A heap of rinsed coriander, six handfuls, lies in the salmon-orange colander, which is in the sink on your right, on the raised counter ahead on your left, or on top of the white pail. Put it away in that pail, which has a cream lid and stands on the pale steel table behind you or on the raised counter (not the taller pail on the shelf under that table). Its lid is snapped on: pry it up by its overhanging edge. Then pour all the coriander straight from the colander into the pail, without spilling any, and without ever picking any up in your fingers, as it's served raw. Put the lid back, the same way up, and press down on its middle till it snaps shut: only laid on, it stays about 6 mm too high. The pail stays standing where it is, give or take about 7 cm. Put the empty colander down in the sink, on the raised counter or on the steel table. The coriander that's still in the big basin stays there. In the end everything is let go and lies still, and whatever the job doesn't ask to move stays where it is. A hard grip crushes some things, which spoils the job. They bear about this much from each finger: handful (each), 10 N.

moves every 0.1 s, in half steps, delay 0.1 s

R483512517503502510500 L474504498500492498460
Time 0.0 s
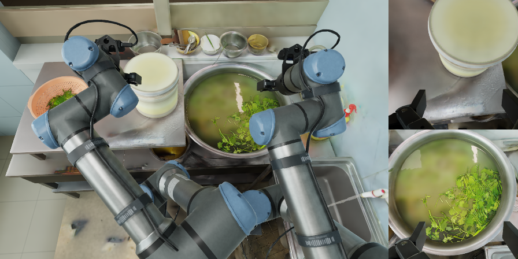C563 R574661373499587549600501499088 L440660378500588547600501497087

R465524535508506519500 L448508498500486498460
R437542563511510537500 L408524500499472492460
R420548579514512547500 L388536505499466486465
R401554594515512559500 L364556507500454478480
R390552599515512563500 L358566510500452474491
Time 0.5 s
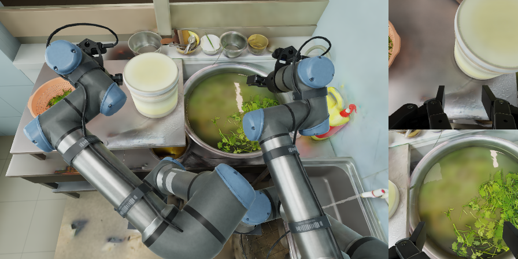C563 R562667385482581556597525495088 L424664379497588547599496514041

R382548600512508569500 L354576508502450472500
R377544596510504571500 L356576506502452470500
R377540588508498572500 L357580500503452468500
R374536581506494572500 L357580496505452465500
R377534566502486572500 L359582490505452465500
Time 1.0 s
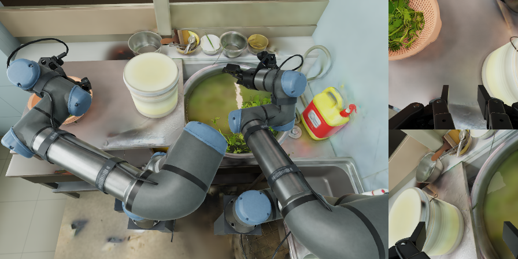C563 R536677406447555564569572496088 L391680380500588548583474549036

R378534556500480572500 L358580486507452465500
R383538538496472569500 L360578477507454465500
R384540528493466565500 L357574474507454467500
R394550507490460555500 L359574465507456465500
R405558496492458549500 L360574459509456465500
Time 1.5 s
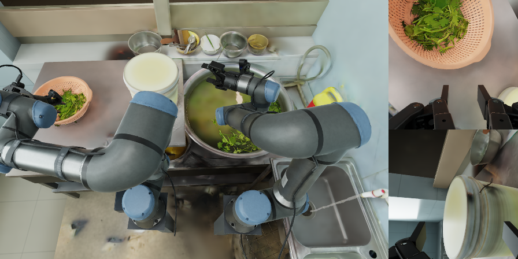C563 R511683416417522552527596502088 L363696376504585552554454570036

R429556486493464533500 L368568453509458467500
R445552484492468525500 L376562452510460469500
R471530490495482510500 L400550458508468475500
R488516497498492506500 L421540464506474479500
L460522481503488490500
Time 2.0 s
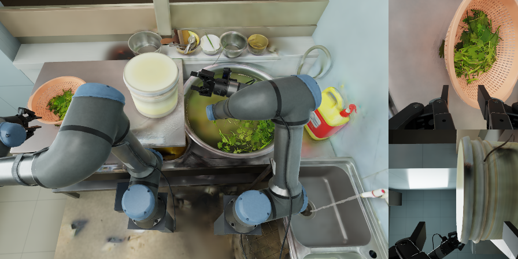C563 R496695414404500527500600500088 L332712366507579560514439578036

L481510492502494496500
hold
hold
hold
hold
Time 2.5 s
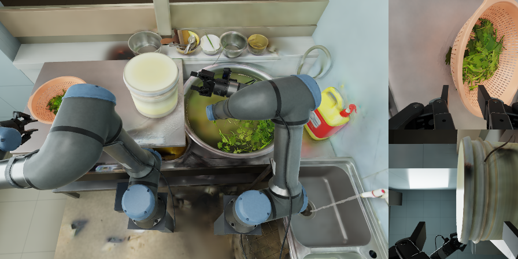C563 R496695414404500527500600501088 L329714364507578562509438578036

hold
R483506507498500500460 L497520510
R465512515496500502460 L494540523
R451516520494500504460 L493562537
R453514520495500506460 L493566541500502498500
R461508515496500504472 L497560540
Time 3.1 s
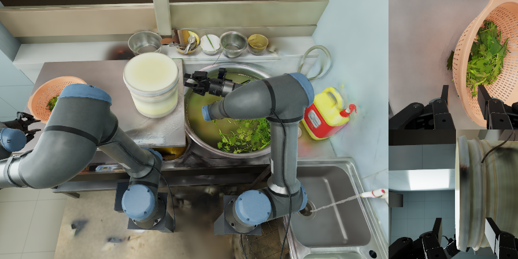C563 R490697417404499527498600498049 L327721368507578562509438578036

R467504513498500502480 L501550536
R471500508500500500495 L505542534
R471500510 L505544534
R480498506 L505544534
R492500503 L505544534
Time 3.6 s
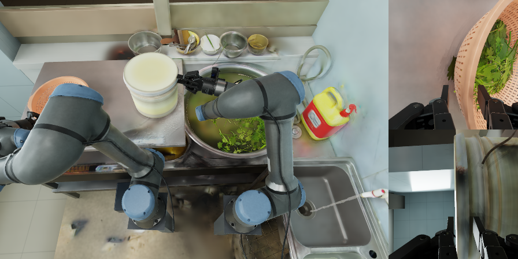C563 R483698419404498527497600497025 L327731376507578562509438578036

R500490500 L506528522500500498463
R502482500 L503512512500500498463
R500474502 L502502502500500500464
R500474500 L500502502498500500479
R494480502 L500502502498500500485
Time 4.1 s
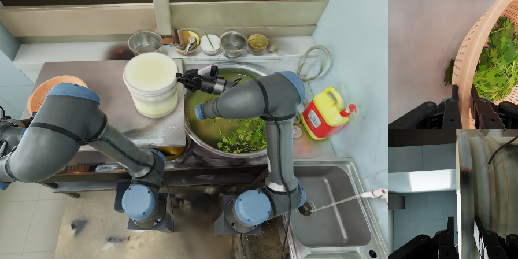C563 R482695419404498527497600496025 L328736379508578562509438578014

R490484503 L502502502498500500485
R490492503502500500476 L502484500500500500485
R496494500502500500476 L502466500
R500494500502500500478 L502444500
R500494500502500500485 L498434502
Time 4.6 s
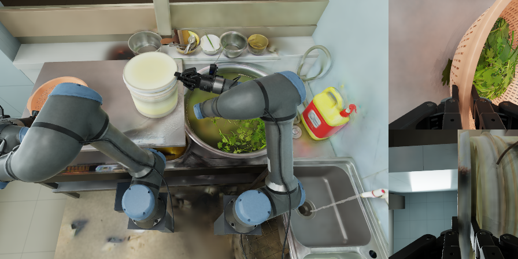C563 R481694420404498527497600496015 L328733379508579561508438578014

R500478500502500500485 L498434502
R502460500502500500485 L498440502
R502446502 L498464502
R502446502 L498482502
R502466502
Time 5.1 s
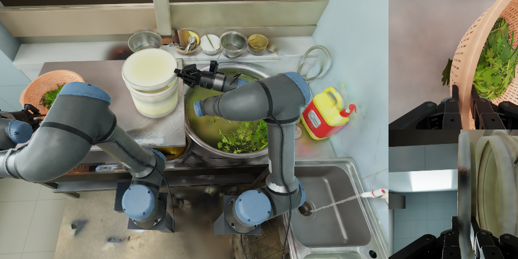C563 R481688420404498527497600497015 L328721379508579561509438578014

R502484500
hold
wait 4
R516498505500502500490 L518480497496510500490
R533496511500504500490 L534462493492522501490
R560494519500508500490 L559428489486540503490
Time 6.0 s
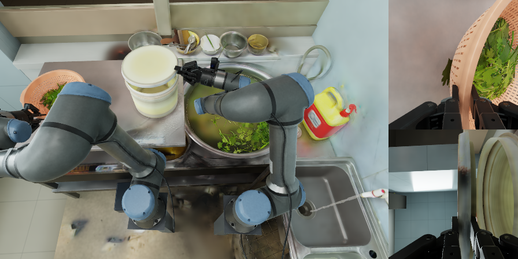C563 R482684421404498528497600497015 L330719379510579560511439579014

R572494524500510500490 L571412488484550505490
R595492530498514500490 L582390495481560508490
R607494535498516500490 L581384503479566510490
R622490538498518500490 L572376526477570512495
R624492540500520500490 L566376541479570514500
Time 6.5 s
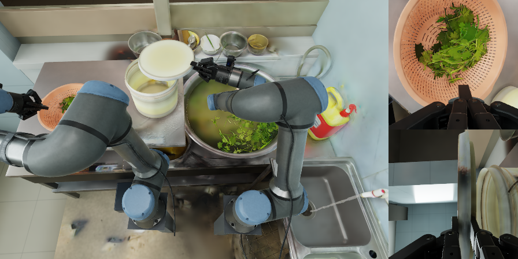C563 R502683427407498537497600497015 L346697379527587540547452574000

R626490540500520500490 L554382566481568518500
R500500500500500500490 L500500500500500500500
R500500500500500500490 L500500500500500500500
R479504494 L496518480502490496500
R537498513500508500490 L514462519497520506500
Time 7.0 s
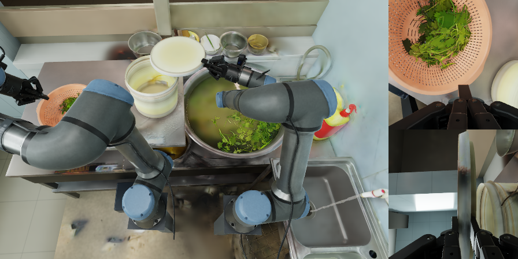C563 R513682431410498543497600498015 L352685383530591528565459564000

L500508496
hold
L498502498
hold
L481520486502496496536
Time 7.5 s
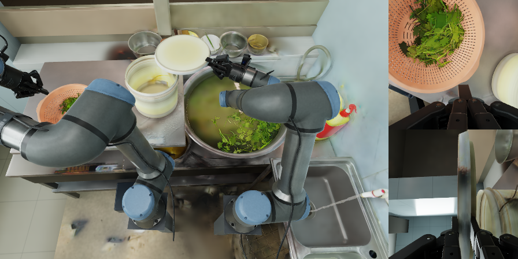C563 R516682432410498545497600498015 L353682385530592526568460561000

L464538473505492494536
L438566451509486491536
L427578442513484489523
L410594429515482487511
L406598427517480487500
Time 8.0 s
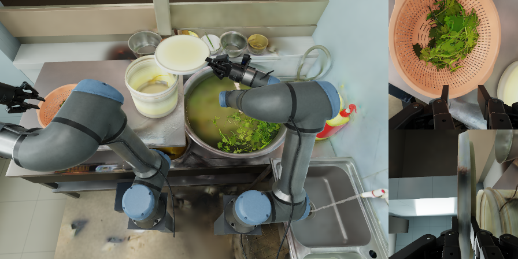C563 R516682432411498545497600498015 L342694376533588534561453564036

L406598427515480487500
L412592433515482487500
L427574446513486489500
L440560457511488491500
L468532477506494496500
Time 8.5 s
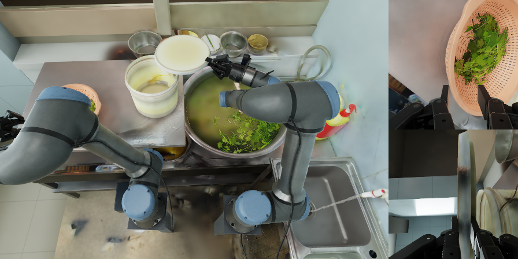C563 R516682432411498545497600498015 L324712362536580547547441565036

L485514489
hold
hold
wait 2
L507520513
L514538525
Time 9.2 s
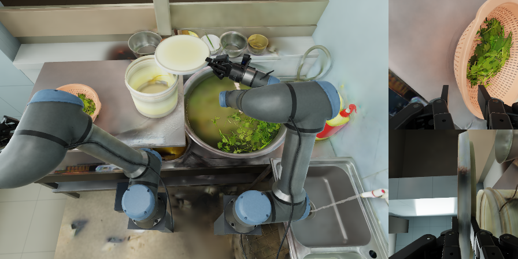C563 R516682432411498545497600498015 L320716359536579550545438565036

L521556538
L521558540500498500500
L521554536
L521546530
L518542527
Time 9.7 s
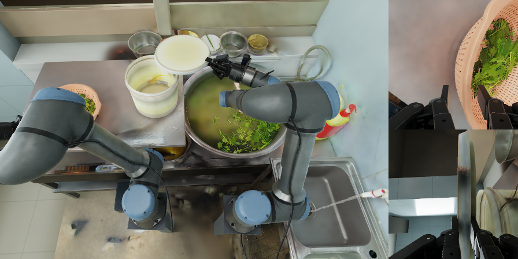C563 R516682432411498545497600498015 L324727366535579551544438565036

L520542528
L518542529
L520540528
L511526517500500500463
L507512509500500500463
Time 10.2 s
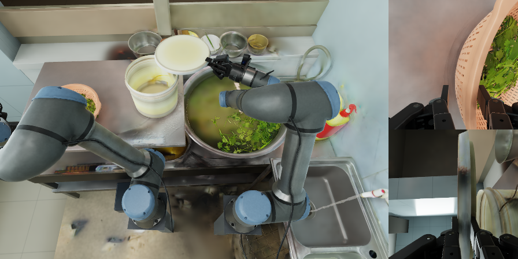C563 R516682432411498545497600498015 L328736372535579550544438565036

L502502502500500500464
L502502502500500500480
L502502500500500500485
L502502500500500500485
L502484500500500500485
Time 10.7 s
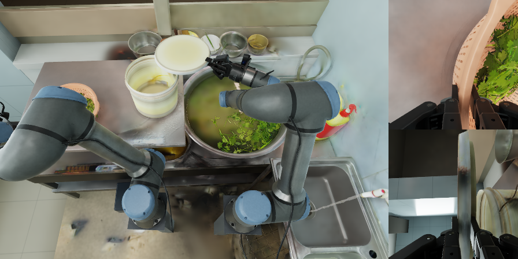C563 R516682432411498545497600498015 L328737373535579551544439565015

L502466500
L502444500
L498434502
L498434502
L498440502
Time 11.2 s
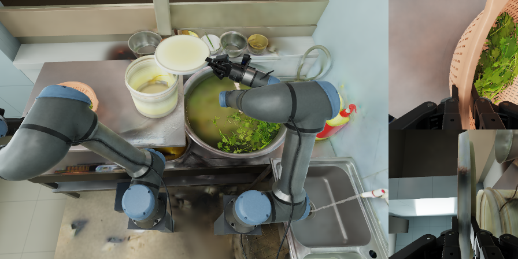C563 R516682432411498545497600498015 L328728373535579550544438565014

L500462500
L500482500
L500496500
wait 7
R512500503 L507490509500500502490
R523498508500502500490 L511480517500502504490
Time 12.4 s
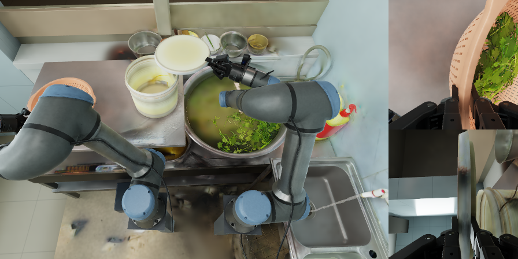C563 R516682432411498545497600498015 L328722373535579550544439565014

R543498515500506500490 L522464528500502506490
R552500518500508500490 L527458534501502508490
R570500524498510500490 L536444543501502512490
R581498528498512500490 L540438549499504512490
R589498529498514500490 L549424558499504514490
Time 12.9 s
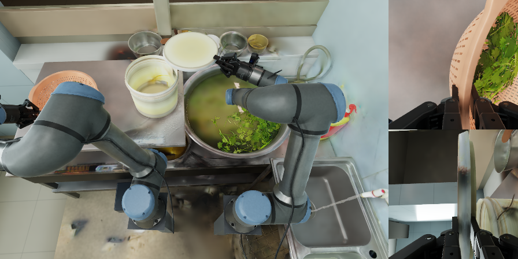C563 R526681435413498549497600498015 L334713380531581550549441564014

R587498529500512500490 L555418562499504516490
R576498526500510500490 L564408565499504518490
R568500525498510500490 L568408565499504518490
R551500516498508500490 L571404564499504518490
R541502515498506500490 L571404564502506520490
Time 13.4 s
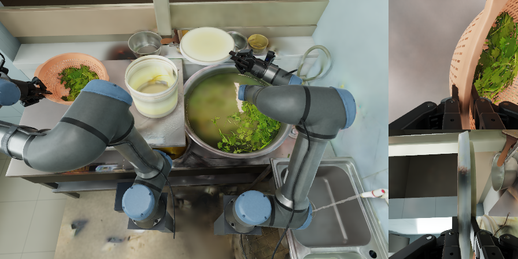C563 R544680441418498557497600498015 L347693394522584549558448563014

R521502508 L573404562500506520490
R510504505 L575404560500504520490
L577404556499504518490
L579404554501504518490
L580408546502504524490
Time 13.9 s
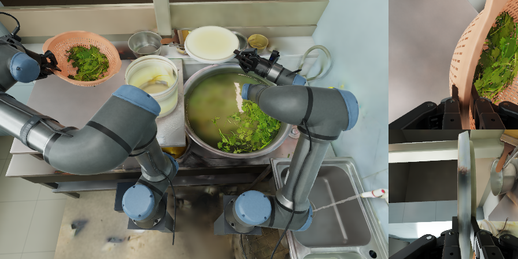C563 R547680442419499558496600498015 L364672407511587549568458560014

L583410537502504528490
L578422520505504536490
L573434510505502540490
L562454499507500540490
L556468495505500536490
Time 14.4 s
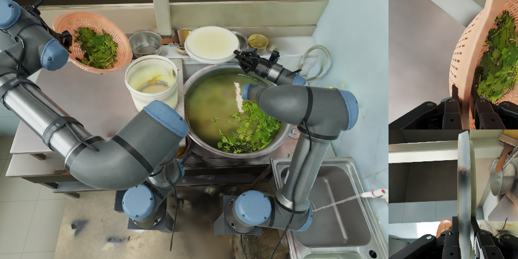C563 R548680442419499558496600497015 L381654413490585551578475557014

L542484493504500528490
L536486495502500522490
L520494498501500512490
L508498499
L500502500
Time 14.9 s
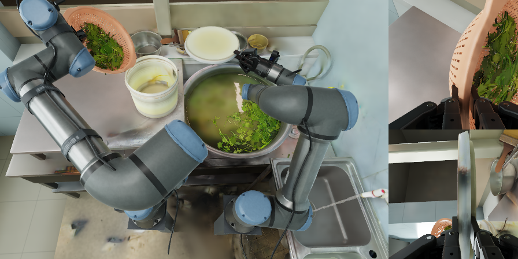C563 R548680442419499558496600497015 L390650412475581553581488557014

hold
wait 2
L520490498503502512490
L540480495506502522490
L564476493509502535490
L567482490509502539490
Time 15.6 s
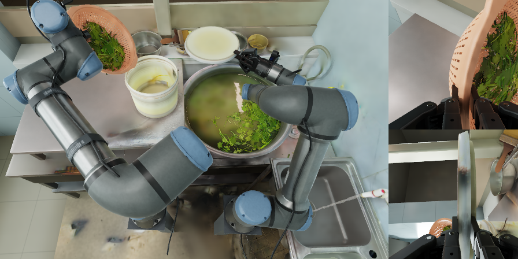C563 R548680442419499558496600497015 L394648411469577555583494556014

L575492490510502543490
L577496488511502541490
L579500489511502541490
L579500487509502541490
L571502490507502538490
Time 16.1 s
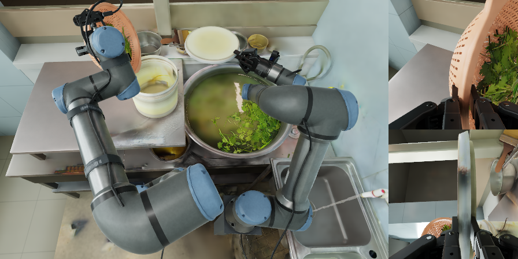C563 R548680442419499558496600497015 L411647409447558562582516555014

L561502491507500534490
L550500494504500528490
L546502494502500526490
L544500494502502524490
L544502494504502524490
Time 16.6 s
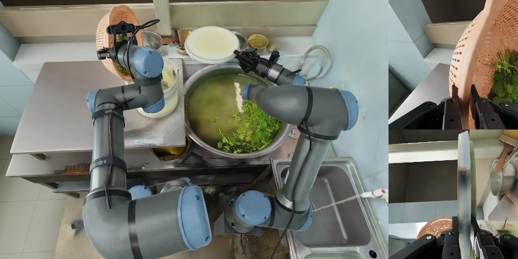C563 R548680442419499558496600497015 L424646407435541564576533556014

L544502494504500524490
L542502495504500522490
L542502495502500522490
L542502495502502524490
L544504494502500524490
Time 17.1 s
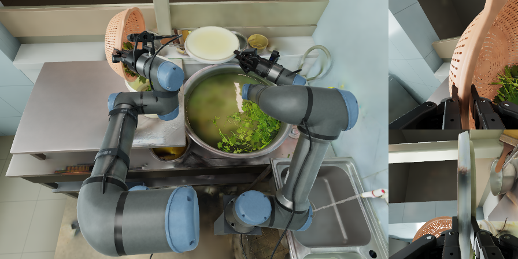C563 R548680442419499558496600497015 L433646405429527566569545557014

L544504494502500524490
L544506494502500524490
L544508494502502524490
L542510495504502524490
L540510497504500522490
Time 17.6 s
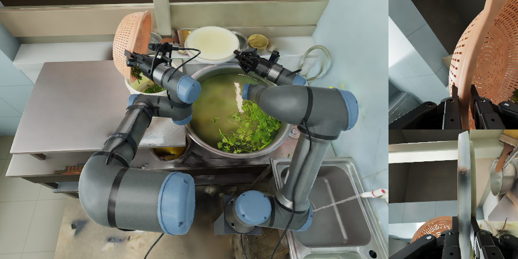C563 R548680442419499558496600497015 L443647404426511566560555557014

L524510498501500514490
L510506501
hold
hold
hold
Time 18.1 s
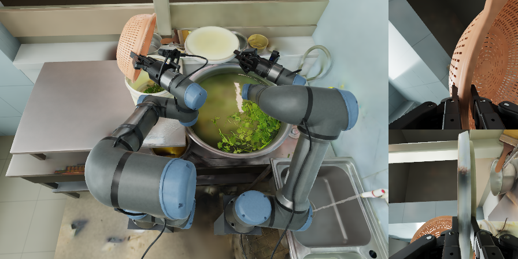C563 R548680442419499558496600497015 L447648403426505567556559558014

hold
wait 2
L500472500
L498444500
L479418510499494490490
L462416521498490480490
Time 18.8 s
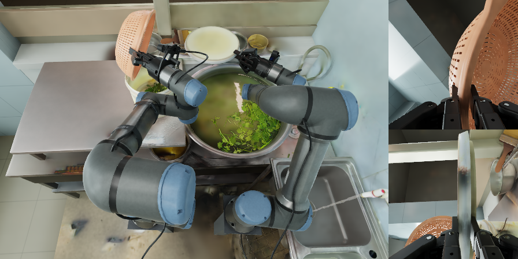C563 R548680442419499558496600497015 L446642404426506566556559558014

R481500493500498500490 L431426534497482462490
R463502489500496500490 L413442539498478454490
R434502477500490500490 L385468542499470442490
R421500472502488500490 L375484540503468438490
R401502466502484500490 L364514527505466433490
